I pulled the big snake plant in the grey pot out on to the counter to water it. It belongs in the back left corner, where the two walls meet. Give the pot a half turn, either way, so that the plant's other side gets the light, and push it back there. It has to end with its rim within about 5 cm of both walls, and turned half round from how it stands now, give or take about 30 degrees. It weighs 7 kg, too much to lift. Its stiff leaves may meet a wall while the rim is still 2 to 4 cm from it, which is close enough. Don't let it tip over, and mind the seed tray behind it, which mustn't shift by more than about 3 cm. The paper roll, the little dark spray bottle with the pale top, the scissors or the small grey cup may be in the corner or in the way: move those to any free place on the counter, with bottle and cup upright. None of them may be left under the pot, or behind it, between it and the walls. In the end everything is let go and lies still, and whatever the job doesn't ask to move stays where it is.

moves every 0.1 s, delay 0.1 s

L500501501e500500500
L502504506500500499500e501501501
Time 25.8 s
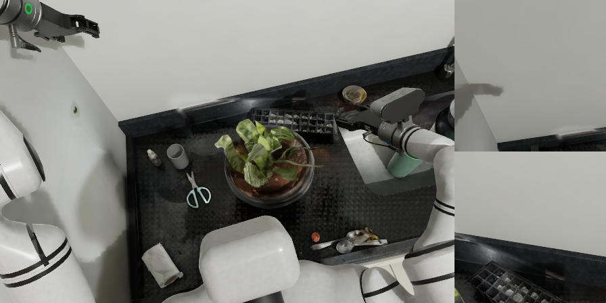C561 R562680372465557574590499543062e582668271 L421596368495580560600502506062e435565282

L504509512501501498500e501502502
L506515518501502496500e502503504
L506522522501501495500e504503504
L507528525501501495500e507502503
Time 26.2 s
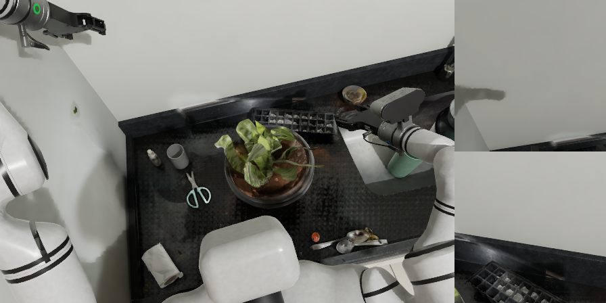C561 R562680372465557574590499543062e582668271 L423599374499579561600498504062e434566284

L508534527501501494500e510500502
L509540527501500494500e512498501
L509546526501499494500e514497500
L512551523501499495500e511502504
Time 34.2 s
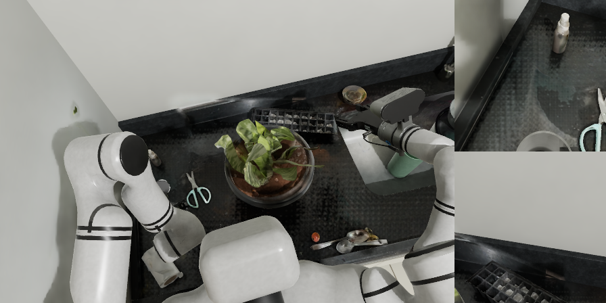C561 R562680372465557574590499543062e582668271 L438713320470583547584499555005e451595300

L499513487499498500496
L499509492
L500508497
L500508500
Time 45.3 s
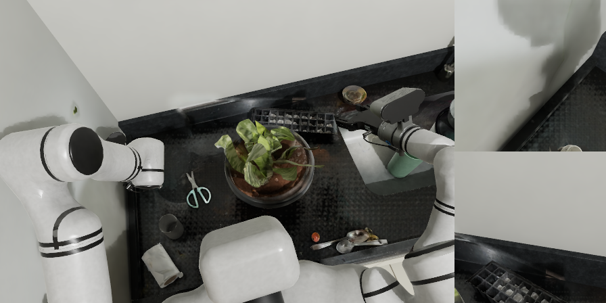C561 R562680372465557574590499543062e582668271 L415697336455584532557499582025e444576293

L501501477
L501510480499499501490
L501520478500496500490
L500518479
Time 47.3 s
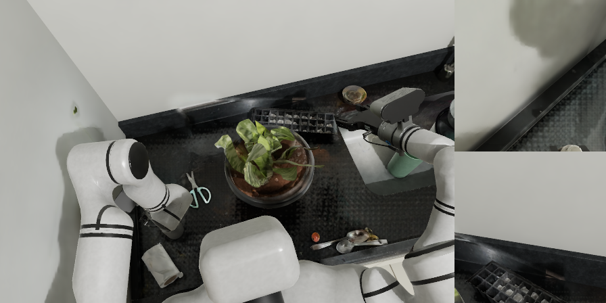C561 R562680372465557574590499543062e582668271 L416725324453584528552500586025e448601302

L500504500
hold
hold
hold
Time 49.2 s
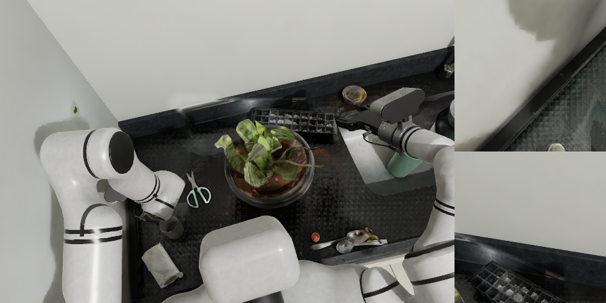C561 R562680372465557574590499543062e582668271 L421713323461589525560504580052e447586298

L534491507492510490500
L534494507491510490500
L535497507491510489500
L531506506491508490500
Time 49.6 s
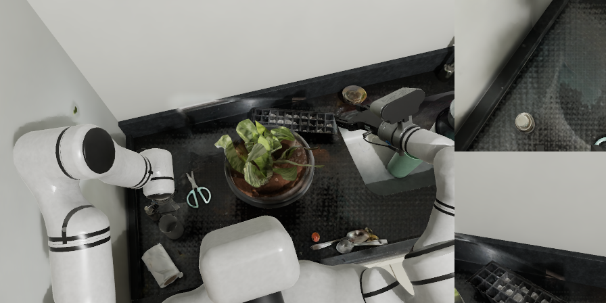C561 R562680372465557574590499543062e582668271 L434711325475595519573506568052e443581295

L528514504491507491500
L526522502491507491500
L522527500491507493500
L518527498492505494500
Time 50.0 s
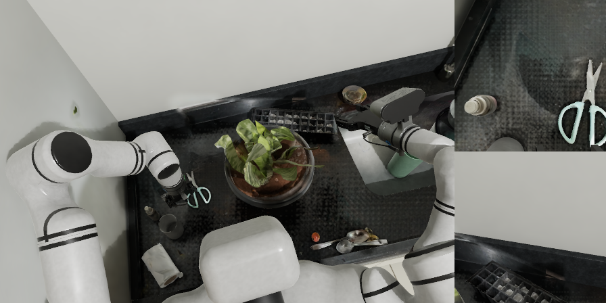C561 R562680372465557574590499543062e582668271 L447718328491599508584503555052e433590297

L512517498496502496500
L508514498497502498500
L511513500497504497500
L512514499496503497500
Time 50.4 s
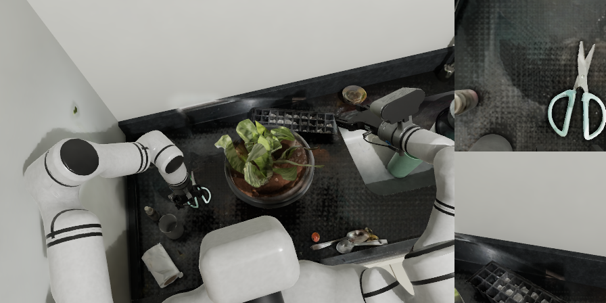C561 R562680372465557574590499543062e582668271 L451724328496600503587501550052e431599299

L508512499496502498500
L508510499497502498500
L507508499
L506506499499501498500
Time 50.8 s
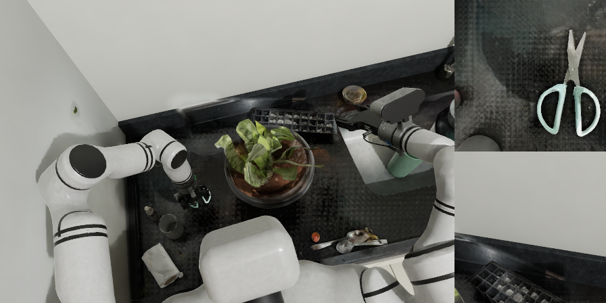C561 R562680372465557574590499543062e582668271 L454728328499600500588501548052e431604300

L506505499499502498500
L504505499498501499500
L505505499498501499500
L505505500
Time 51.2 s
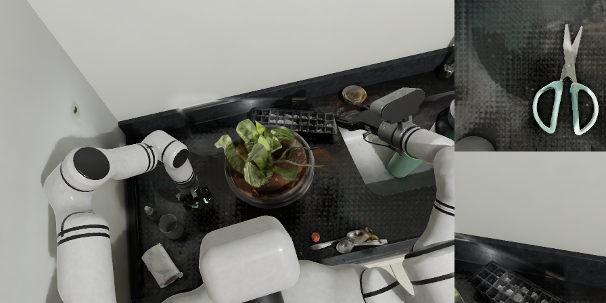C561 R562680372465557574590499543062e582668271 L455730329500600498589501546052e431607301

L504503499
L503501499
L502500500
L502500500
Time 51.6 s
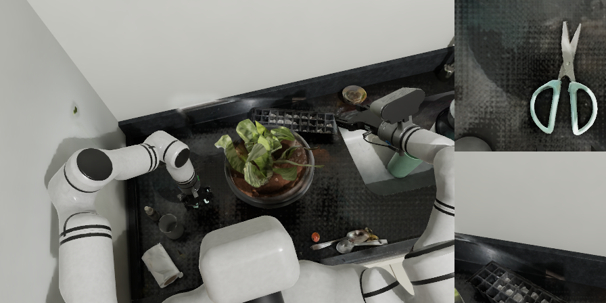C561 R562680372465557574590499543062e582668271 L456731328501600498589500546052e432608301

L502500500
hold
hold
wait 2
L499501501500501499488
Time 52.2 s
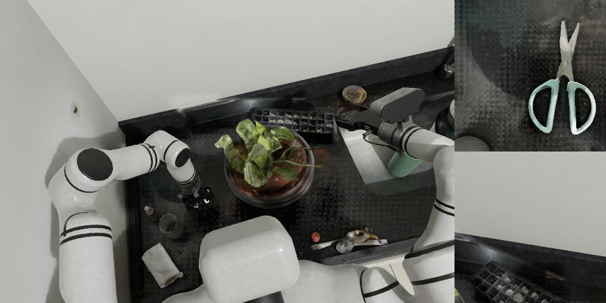C561 R562680372465557574590499543062e582668271 L456731328501600498589500546052e432608301

L499502503500501499488
L497503505500500500492
L498503504
L499503503
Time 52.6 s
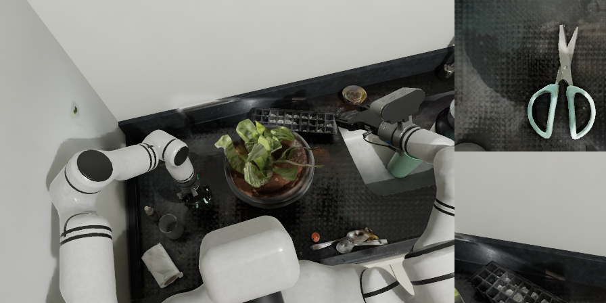C561 R562680372465557574590499543062e582668271 L455731330501600498589500545041e431610301

L499503503
L498503504
L498502503
L498502503
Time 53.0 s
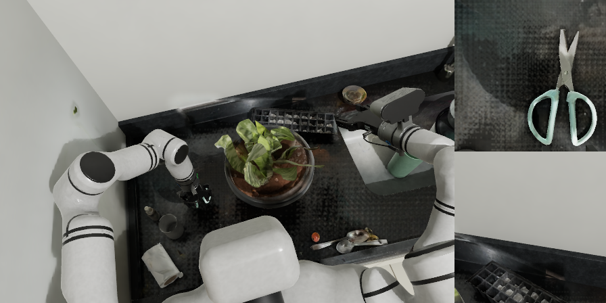C561 R562680372465557574590499543062e582668271 L455732331501600498589500545041e432612301

L498503504
L498504504
L499503503
L499502503
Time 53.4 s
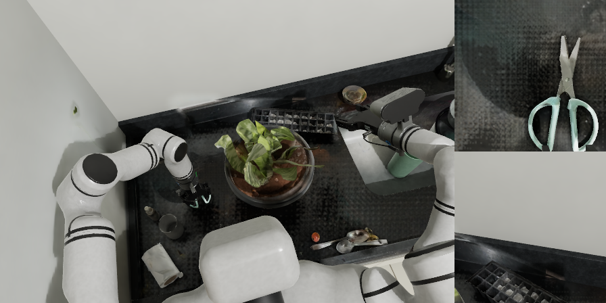C561 R562680372465557574590499543062e582668271 L454734333501600498589500545041e432613301

L498502504
L498503504
L499503503
L499503503
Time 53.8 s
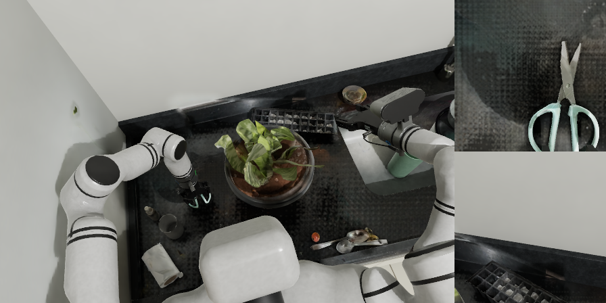C561 R562680372465557574590499543062e582668271 L453734334501600498589500545041e432615301

L498503504
L498503504
L499502503
L499503503
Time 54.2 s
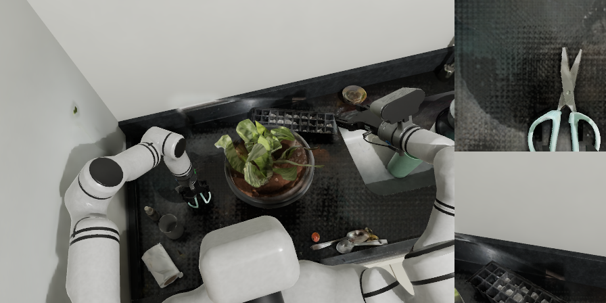C561 R562680372465557574590499543062e582668271 L453735336501600498589500545041e433617301

L498503503
L498503504
L498502503
L499504502
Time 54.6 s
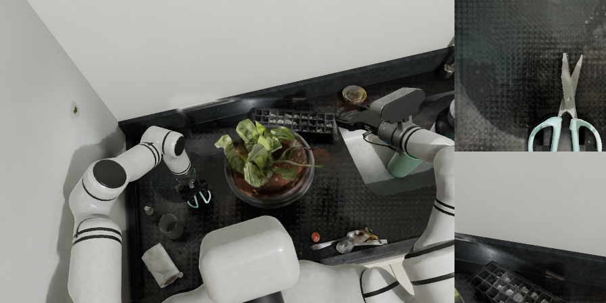C561 R562680372465557574590499543062e582668271 L452736337501600498589500545041e434619300

L499505502
L499504502
L500504501
L500506500
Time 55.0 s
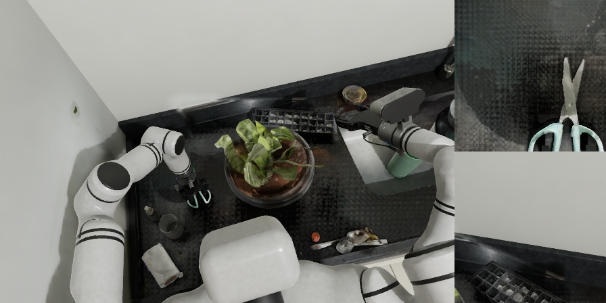C561 R562680372465557574590499543062e582668271 L451738338501600498589500545041e435621300

L500504499
L500503499
L500503500
L500504500
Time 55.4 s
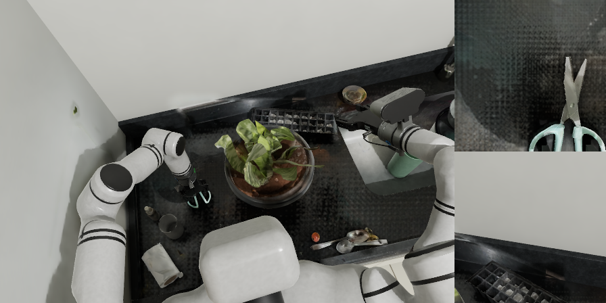C561 R562680372465557574590499543062e582668271 L451739338502600498589500545041e435623300

L500504500
L500504500
L500500500
hold
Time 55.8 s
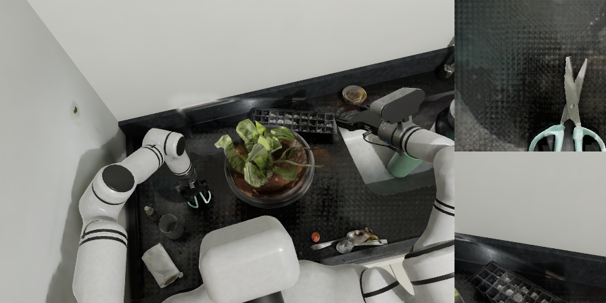C561 R562680372465557574590499543062e582668271 L452740338502600497589500545039e435623300

L500499500
hold
hold
hold
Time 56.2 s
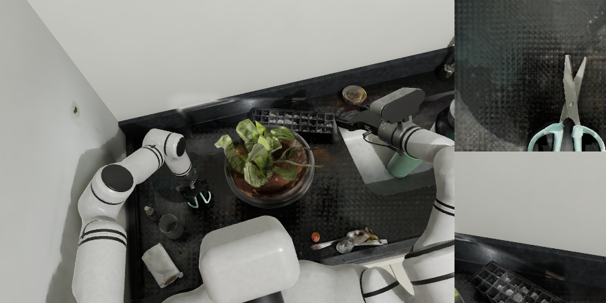C561 R562680372465557574590499543062e582668271 L452740338502600497589500545040e435623300

L499501501500500500461
L499502501500500500461
L500503500500500500473
L501504498499500500488
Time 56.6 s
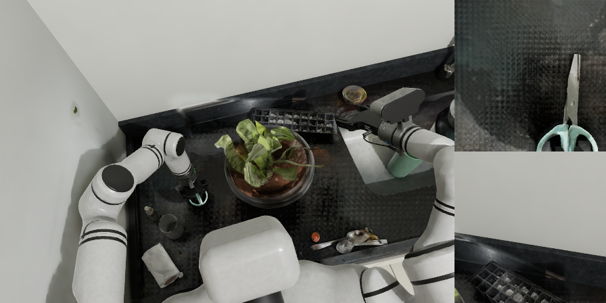C561 R562680372465557574590499543062e582668271 L451740338502600498589500545013e435624300

L501504498500500500488
L501504498500500500488
L501504498
L501504498
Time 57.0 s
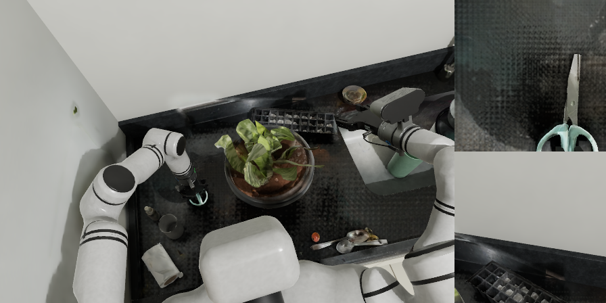C561 R562680372465557574590499543062e582668271 L451740339501600498589500545013e436624300

L501504498
L501504498
L501504498
L501504498
L501504498
L501504498
L501488498
L501471498
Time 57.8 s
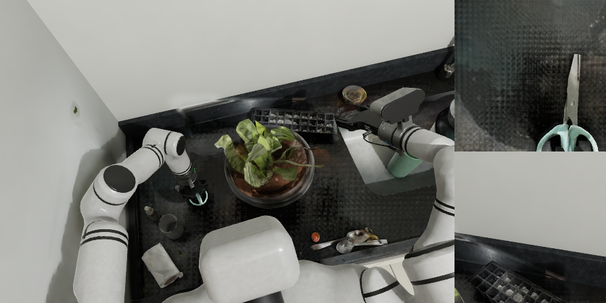C561 R562680372465557574590499543062e582668271 L452739337502600497589500545013e435621300

L499458502
L497456505
L499457502
L500457502
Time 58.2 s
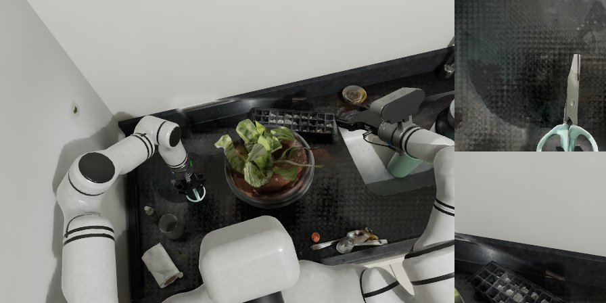C561 R562680372465557574590499543062e582668271 L452723337501600497589500545013e431609300

L502464493501502500490
L504470485501503500490
L507481473500504500490
L507489470501505500490
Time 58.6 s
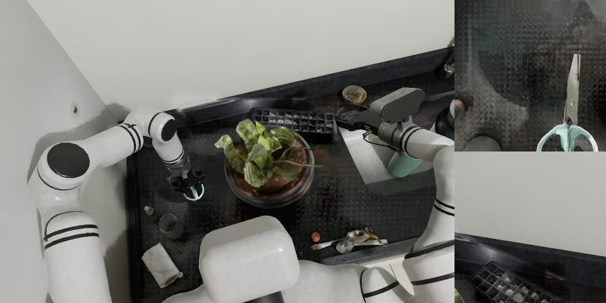C561 R562680372465557574590499543062e582668271 L454712331501600497590500543013e427598298

L507494469500506500490
L508495470500506500490
L509497468500506500490
L510497465500506500490
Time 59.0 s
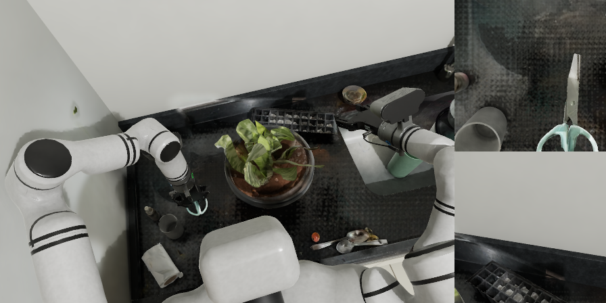C561 R562680372465557574590499543062e582668271 L458710318501600497593500536013e426590296

L506498479501504500490
L506498479501505500490
L507498473500505500490
L511497464499506500490
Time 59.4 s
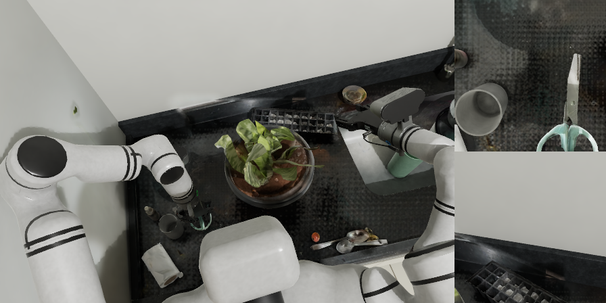C561 R562680372465557574590499543062e582668271 L461710307501600497595500531013e428586295

L507498479500504500490
L507500478501505500490
L507503472501505500490
L509503468499507500490
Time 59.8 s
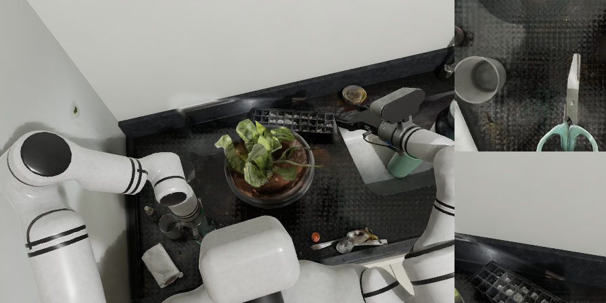C561 R562680372465557574590499543062e582668271 L464710297501600497597500526013e433583295

L507513476499506500490
L506524479500505500490
L504533484499504500490
L503536491499504500490
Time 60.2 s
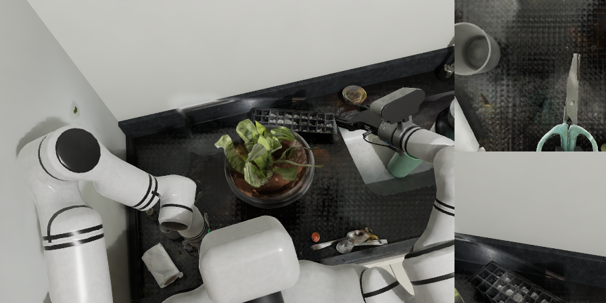C561 R562680372465557574590499543062e582668271 L467718289501600497598500521013e440586297

L500531497
L501526495
L501523497
L500521498
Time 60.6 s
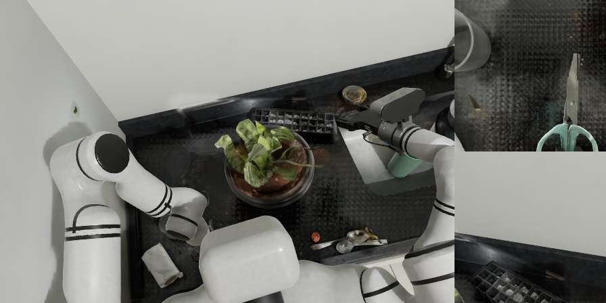C561 R562680372465557574590499543062e582668271 L467729289501600497598500520013e444596301

L500517498
L500511498
L499509499
L499509500
